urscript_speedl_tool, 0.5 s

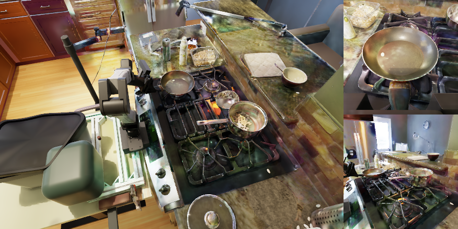R -106 766 723, 78 51 35, 42 -2 -91, 27. Camera 865, 0 81 58, 100 0 0

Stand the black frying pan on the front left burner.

speedl(in_tool([-0.005, 0.000, 0.003, 0.01, 0.00, 0.00]), a=5)
rq_move(255)
